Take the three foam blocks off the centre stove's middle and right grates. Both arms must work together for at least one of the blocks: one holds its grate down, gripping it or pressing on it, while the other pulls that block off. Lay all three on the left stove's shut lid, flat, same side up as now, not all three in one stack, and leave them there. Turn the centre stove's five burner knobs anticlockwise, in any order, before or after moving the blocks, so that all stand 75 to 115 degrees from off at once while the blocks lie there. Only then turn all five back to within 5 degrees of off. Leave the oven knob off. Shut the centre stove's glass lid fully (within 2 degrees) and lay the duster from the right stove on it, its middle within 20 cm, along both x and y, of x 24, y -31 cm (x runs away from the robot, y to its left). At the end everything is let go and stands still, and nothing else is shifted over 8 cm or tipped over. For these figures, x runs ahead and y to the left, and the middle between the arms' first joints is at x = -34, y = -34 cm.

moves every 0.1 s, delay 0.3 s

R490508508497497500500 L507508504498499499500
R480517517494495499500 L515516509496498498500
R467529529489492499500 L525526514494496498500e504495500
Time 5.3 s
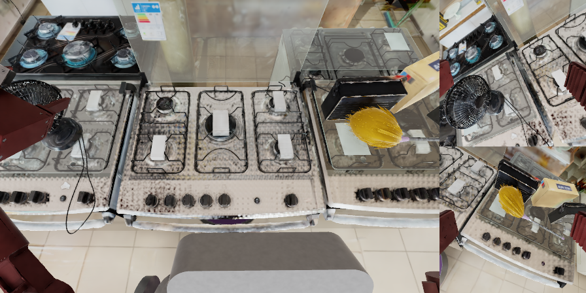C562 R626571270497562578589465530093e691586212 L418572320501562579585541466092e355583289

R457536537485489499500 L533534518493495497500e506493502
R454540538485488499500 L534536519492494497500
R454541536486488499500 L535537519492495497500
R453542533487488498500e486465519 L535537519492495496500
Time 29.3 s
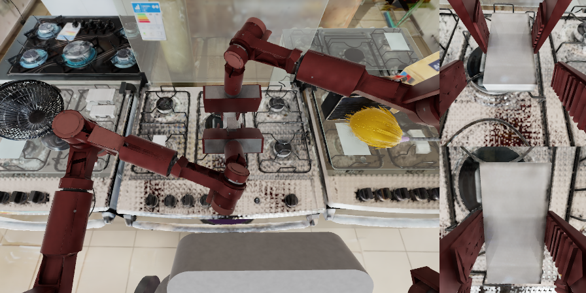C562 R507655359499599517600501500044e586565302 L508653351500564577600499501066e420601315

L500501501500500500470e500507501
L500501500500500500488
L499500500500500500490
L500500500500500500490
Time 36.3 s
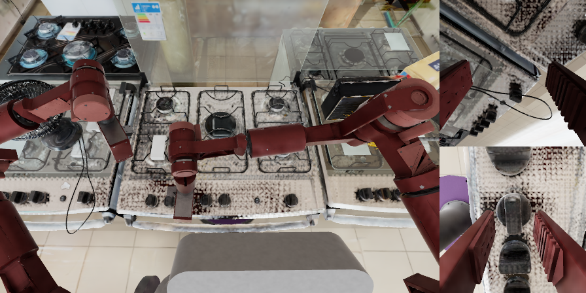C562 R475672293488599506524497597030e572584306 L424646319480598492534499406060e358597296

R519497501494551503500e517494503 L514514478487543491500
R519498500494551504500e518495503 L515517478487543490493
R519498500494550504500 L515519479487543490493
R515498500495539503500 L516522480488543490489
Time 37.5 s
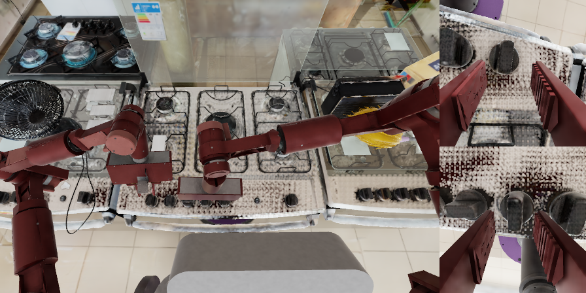C562 R487670293487599507599513500030e584578308 L441668297486595471401484496033e368624302

hold
hold
hold
R500512501 L498512497
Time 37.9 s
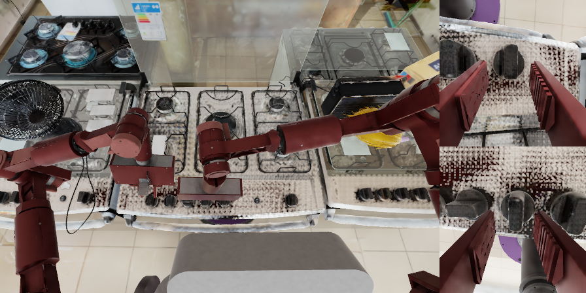C562 R487670293487599507599513500030e584579308 L441669297485594470401484499033e369625303

R499525501 L496524494
R499523501 L497521494
R499515500 L498514495
R499507501502483499483 L499507498503483505482
R499502500504466498483 L499502499505466511482
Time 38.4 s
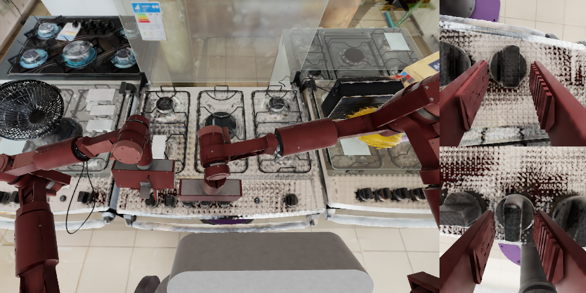C562 R487677293487599507599513501030e583582309 L440676295486594470401484498033e367628301

R500500500506455496492 L500500500506456514493e500497500
R500500500507448496500 L501500500507451516500e500498500
R500500500507446496500e501511504 L500500500508450516500
R500500500507446495500 L499500500508451516500
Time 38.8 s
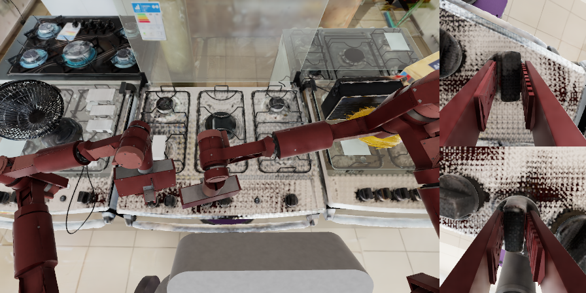C562 R486678293486599507584508554017e583585310 L440678294485594470421471447019e366627301

R500500500507445495506 L500500500507452515506
R500500500507445496500 L500499501507452515500
R500499500504470498515 L500498501504473509514e501502500
R501498500501494500516 L500498501501494502512e503509500
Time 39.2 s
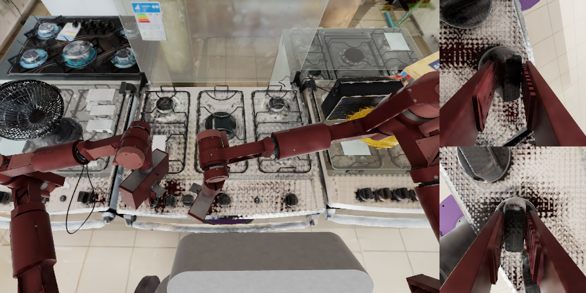C562 R487678293487599507525496597016e583587311 L440678293485594470477467408019e365625301

R502486499500500500506 L502488504
R503474498 L504475508
R506482499499511501500 L507482505499511497500
R509495500497523502500 L509495501499522494500
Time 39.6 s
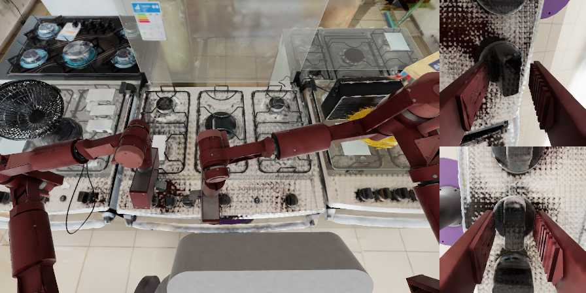C562 R488675293488599507499493600030e584586311 L441674295485594470503470405032e367623302

R513499501495537503500 L513500499497535491500
R517499501494548504500 L517499499496545488500
R519499501494550504500 L519499498496548487500e523515509
R519499501493550504500 L518499498496548487500e522515508
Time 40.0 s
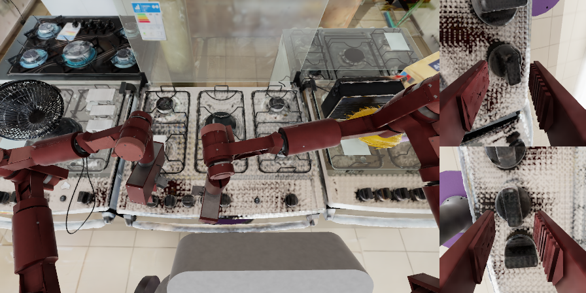C562 R492672293487599507542499591030e589583310 L445670296484595473461469413032e372624305

R519498501493550504500 L519500498496548487500
R519498501493550504500 L519500499496548487500
R514499501495539503500 L515500499497537490500
R511499500497528502500 L511500499498527493500
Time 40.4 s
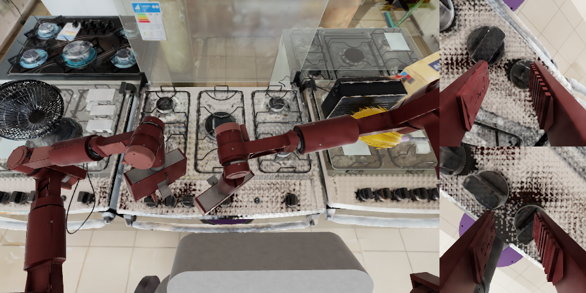C562 R499671293487599507593510535030e595579310 L453670296485597479408478466032e380628308

R506499500498514501500 L506500499499514497500
R501500501500503500500 Le500495501
Le497495500
hold
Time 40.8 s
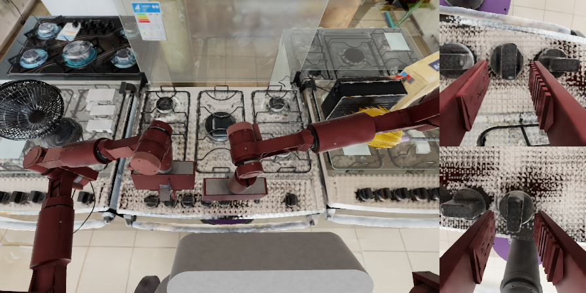C562 R503671293487599507599513500030e599577309 L456670295486597481401486499032e384630309

hold
hold
R498511501 L498509498
R495522502 L496519495
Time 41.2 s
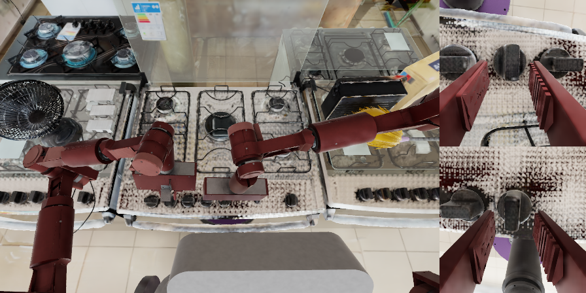C562 R503671293487599507599513500030e599577309 L457671295486597480401486498032e384631309

R496520501 L496519495
R497514500 L497514497
R499507500502484499483 L499507499502483503483
R500502500504467497483 L500502499504466506483
R500500500505455496493 L500500500506455509493
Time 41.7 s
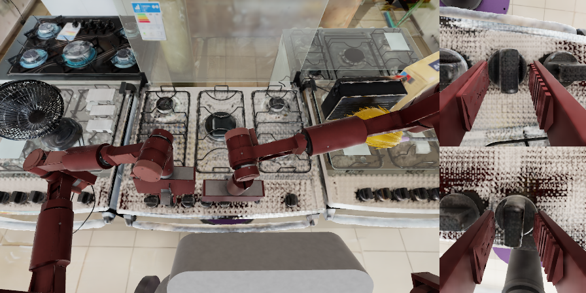C562 R501678294487599508599513506025e597580310 L455677294486597480401485493027e382633307

R500500500507447496500 L500500500507449510500
R500501500507445496500 L499500500507448511500
R500501501507446495500 L499500501507448511500
R500500500507446495500 L500499501507449511507e500499500
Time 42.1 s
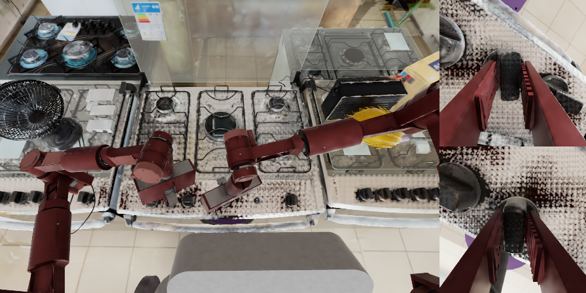C562 R502679293487599507578506562017e597583311 L455678293487597480425478438018e380632307

R499500500507445496500 L500499500507449511500e501501500
R500499500504469498515 L500499500504472506514
R500498500501494500516e500495499 L500498500501494501514
R500499500500500500506 L500499500500500500505
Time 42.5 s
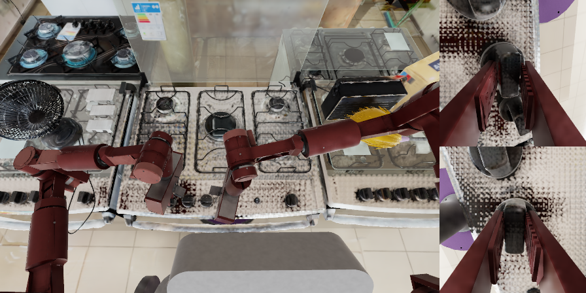C562 R502679293488599507505494600015e597585312 L455677293486597481497480402017e380629307

hold
hold
hold
R500500501500500500487 L500501500500500500487
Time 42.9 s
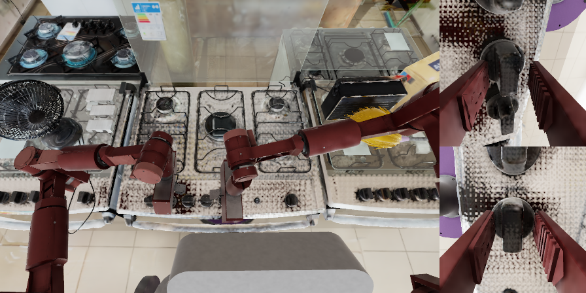C562 R503678294488599507499493600030e597584312 L455677293486597481502481402031e380629307

R500501501500500500487 L500502500500500500487
R500501500498518502490 L500502500498516496491
R499501500496536503493 L500501500495533493494
R500500501494548504500 L500501500493544491500e505517498
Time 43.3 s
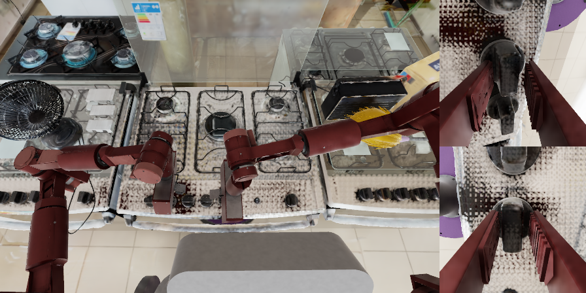C562 R503679293488599507505493600018e597584311 L456677293486597481497480402020e380630307

R500500500493555504500 L500501499493551490500e506518498
R500500501493556504500 L500501499493553489500
R500500501493556505500 L500500500492554489500
R500500501493556505507 L500500499492555489500
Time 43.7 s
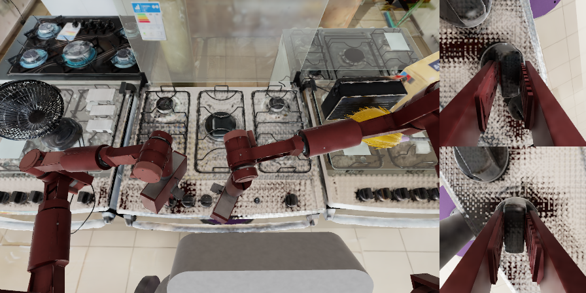C562 R502679293488599507564503577016e597583311 L455677293487597481441477423018e381634307

R500500500493556504500 L501501499492556488500
R500499500496531502514 L501500500496531493515
R500498500499505501514 L500499500499506499515e498493501
R502486499500500500506 L502486503500500500505e500481506
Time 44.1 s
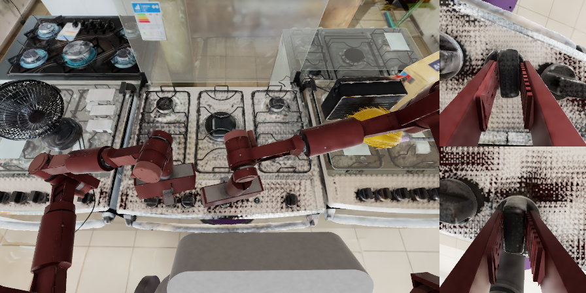C562 R501679293487599507599513500017e597580310 L455677294487597481401486498017e383637307

R503474499 L503474506
R498482499502488499500 L498482505501489503500
R493495500503477499500 L493495502502478506500
R487500500505463497500 L487500501503464510500
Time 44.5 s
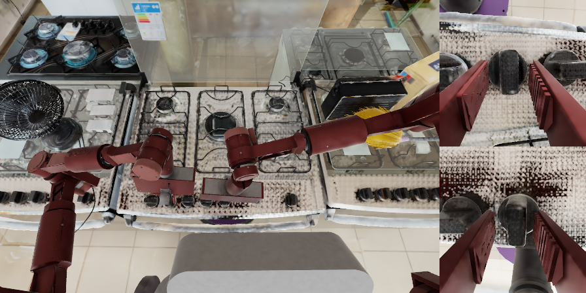C562 R501672293487599508599513498030e596578309 L456672295487597480401486500031e383634307

R483500500506451496500 L483500501504453513500e481483496
R481500499506447496500 L482500502505451513500e478482494
R482501500507448496500e483506500 L481500503505451513500
R482501500507448496500e482506499 L481500502504450513500
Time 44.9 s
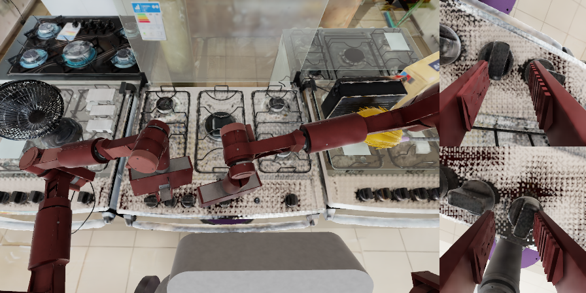C562 R497672293487599507587508548030e594578309 L451671295484596477415475453031e379629307

R481500499507448496500 L482500501504450513500
R485500499505460497500 L485500501503462510500
R489500499504471497500 L489500501502473508500
R494509501502485499500 L493509498501486504500
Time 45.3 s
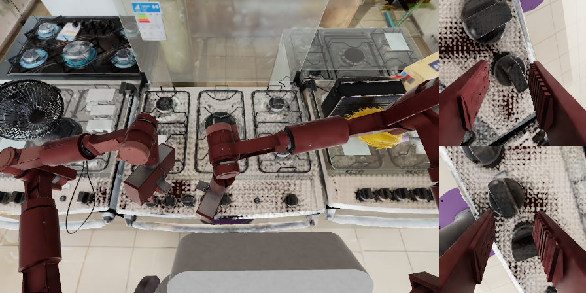C562 R491672293487599508525496597030e587581309 L444671295485595472478469408031e371624304

R496518501500497500500 L496517495501497501500e495518494
R498518502 L498517495e498520495
R498514501 L498513496
R499507501498518501482 L499507498497515495483
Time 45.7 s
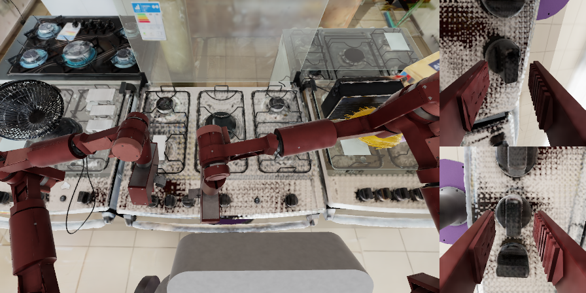C562 R488675293488599508499492600030e583584310 L441674295485595471502471404031e367624302

R500502500496536503482 L500502499495531490483
R500501499494547504493e500503501 L500501499494542486493
R500501501493554504500e500503501 L500501500493548484500
R500500501492556505500 L500500500492550484500
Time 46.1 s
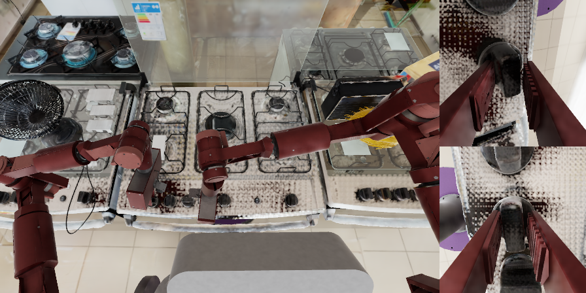C562 R487679293488599507527496596016e582586310 L440677293485594471478468408019e366629300

R500500500492556505500 L500500499492552484500
R499500500493556504507 L501501499492554483506
R500500501493556504500 L501501499491556483500
R500499500496531503514 L500500500495531490514
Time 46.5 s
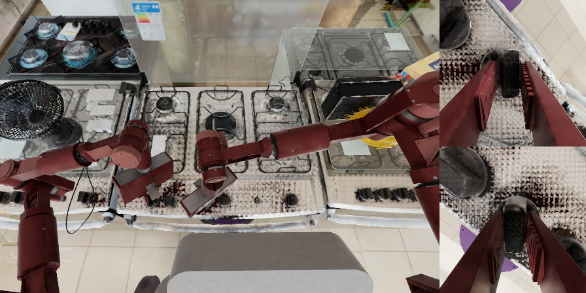C562 R486679293487599507594510533017e582586310 L440677294486595471409476466018e368635300

R500498500499506501514 L501499500499506498515
R502486499500500500506 L502487504500500500506e500483506
R503474498 L503476508e502473509
R502482499 L502483507
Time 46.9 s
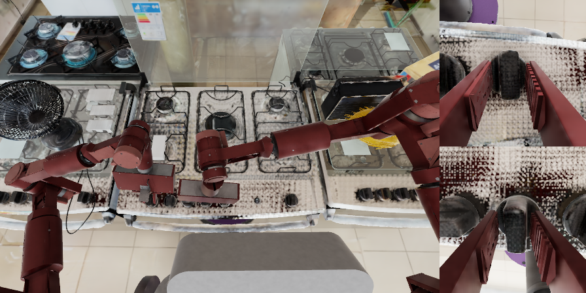C562 R486678294487599507599513494030e582584309 L440677294486594470401486504031e370636301

R501495501e502503501 L501495502
Re500505502
hold
hold
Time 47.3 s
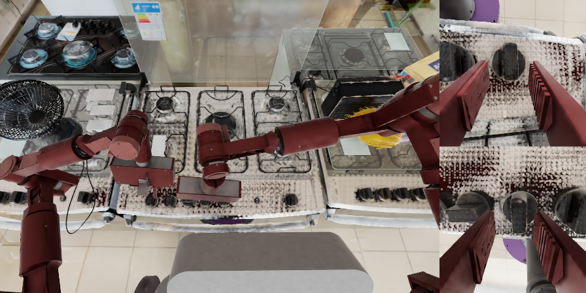C562 R487672293487599507599514494030e584581309 L441671297486594470401486503031e370631302

hold
R492500500503477498500 L494489502
R485500500506454496500 L489479504
R482501499506448496500 L480465508
R482501499505448496500 L473455510e480462494
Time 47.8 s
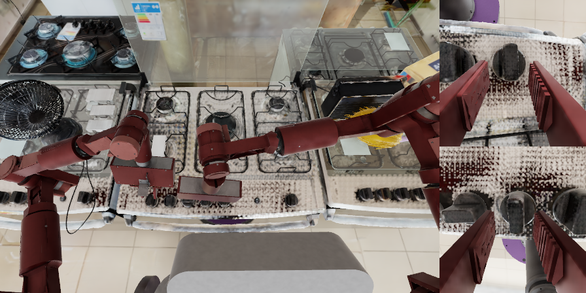C562 R486672293487599507599512510030e582583309 L440670296485594470401486504031e369629302

R482500500506448496500 L468453512e476457491
R482500500506447496500 L466454513
R482500499506447496500 L465455514
R482501499506448496500 L465455514e481465485
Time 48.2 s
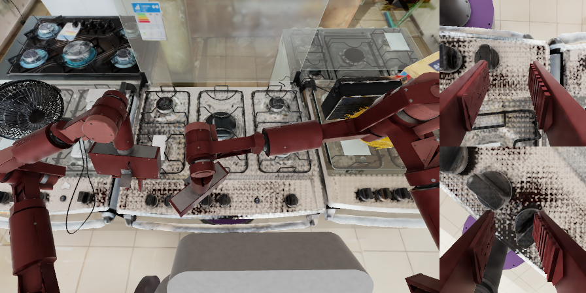C562 R479672293488599506561503579030e576586308 L430653300486594470401486504031e363619300

R489510500503472498500 L473465511e483464485
R495518500500495500500 L479474508
R498517500 L489486504
R498513500 L497496501e494483492
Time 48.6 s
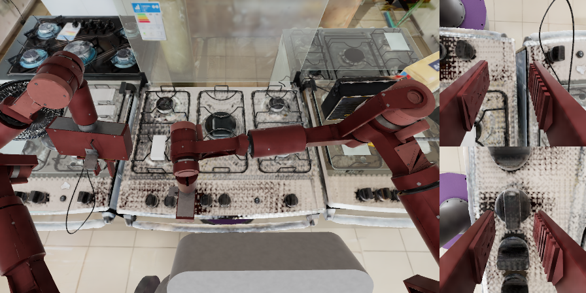C562 R473673293488599506499494600030e570590307 L416635306486594470401486504031e356607296

R499507500498518501482 Le493479491
R500502500496535502482e499507501
R500500500494547503493e500506501
R500501500493555504500 Le497487494
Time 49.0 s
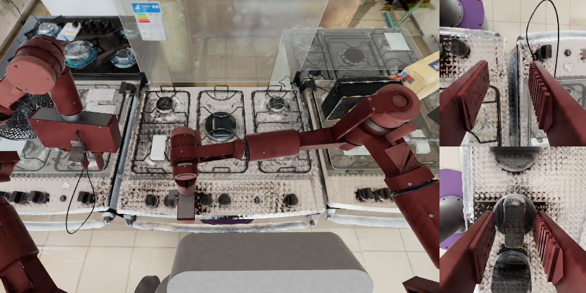C562 R472678293489599506511496599020e569593308 L413633306486594470401486503031e353600292

R500501500493556503500 Le495480491
R500500500493556503500
R500500501494556503507
R500500501494556504500
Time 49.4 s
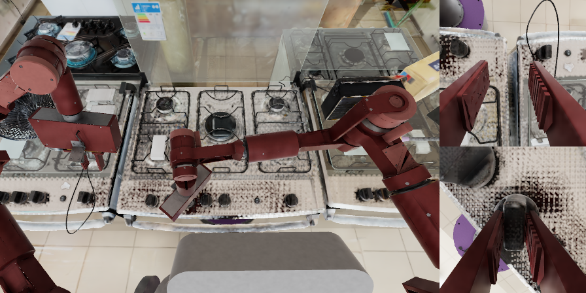C562 R471679293488599505578506562017e569594308 L413632307485594470401486503031e352596291

R500499500496531502514 Le497482492
R500498500499506500514 Le497480491
R501487499500500500506
R503476498e505495501
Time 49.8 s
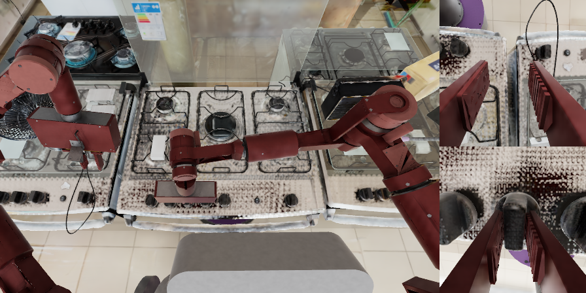C562 R471679293487599506599513495027e569592308 L413632306485594470401486503031e352593289

R508473510503496498500e507492501
R513475520505492496500 Le498485493
R521465534508487494500 Le499484493
R526454544510482492500
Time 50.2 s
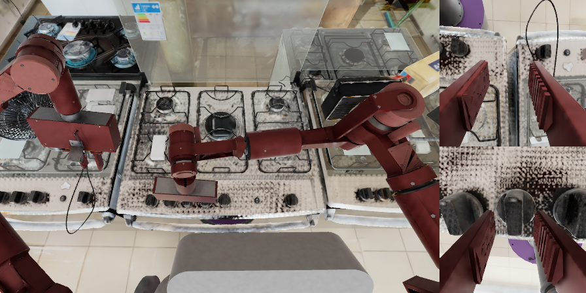C562 R472671294488599506599512498030e571589307 L413632307485594470401486503031e351589288

R528450548511481491500
R528450548511482491500
R529450548511482491500
R529450548511481492500 Le499488495
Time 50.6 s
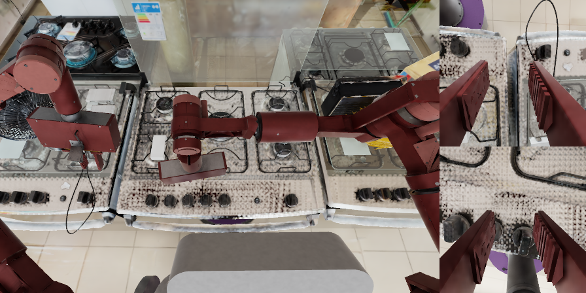C562 R483654311497598518597499524030e576579306 L413632307485594470401486503031e351586286

R529451549511482492500 Le500487494
R528452550511482491500
R527454551511482491500
R527456552511483491500
